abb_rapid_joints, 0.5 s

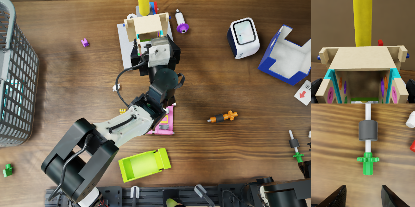R joints -81 73 38 -53 -20 -89, 85 -428 71, 34 2 -94, 13 -99 3, 39. L joints -42 104 52 47 -50 -3, 436 46 229, 99 16 -5, 16 -99 -3, 89. Camera 44 41 903, 29 0 -96, -2 -100 0
T_ROB_R: MoveAbsJ [-81.2,73.1,38.4,-53.2,-20.3,-89.0], vmax, fine, tool0;
T_ROB_R: g_MoveTo 39.4;
T_ROB_L: MoveAbsJ [-41.5,103.7,51.7,47.2,-50.1,-2.8], vmax, fine, tool0;
T_ROB_L: g_MoveTo 88.6;

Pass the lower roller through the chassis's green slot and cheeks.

T_ROB_R: MoveAbsJ [-80.3,69.1,34.7,-49.0,-20.3,-88.0], vmax, fine, tool0;
T_ROB_R: g_MoveTo 40.2;
T_ROB_L: g_MoveTo 89.6;
